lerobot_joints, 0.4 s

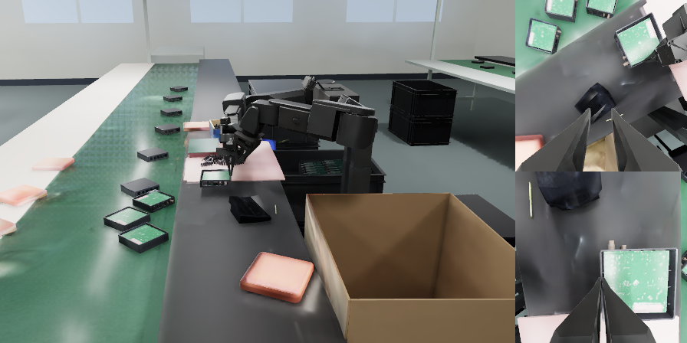R joints -82 2 88 -83 -82 7 69, 412 160 76, 3 37 -93, 100 -6 0, 2. L joints 120 -75 -112 115 99 9 -73, 384 328 187, 30 -17 -94, -50 -87 0, 31. Camera 475 1723 650, -10 -93 -34, -99 10 0
{"right_j1.pos": -81.7, "right_j2.pos": 2.4, "right_j3.pos": 88.0, "right_j4.pos": -82.7, "right_j5.pos": -81.6, "right_j6.pos": 6.6, "right_j7.pos": 69.0, "right_grip.pos": 2, "left_j1.pos": 119.8, "left_j2.pos": -74.6, "left_j3.pos": -111.9, "left_j4.pos": 115.3, "left_j5.pos": 99.1, "left_j6.pos": 9.4, "left_j7.pos": -73.0, "left_grip.pos": 31}

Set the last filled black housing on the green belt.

{"right_j1.pos": -82.7, "right_j2.pos": 2.7, "right_j3.pos": 87.0, "right_j4.pos": -83.5, "right_j5.pos": -82.3, "right_j6.pos": 6.2, "right_j7.pos": 69.3, "right_grip.pos": 0, "left_j1.pos": 119.8, "left_j2.pos": -74.6, "left_j3.pos": -111.9, "left_j4.pos": 115.3, "left_j5.pos": 99.1, "left_j6.pos": 9.4, "left_j7.pos": -73.0, "left_grip.pos": 32}
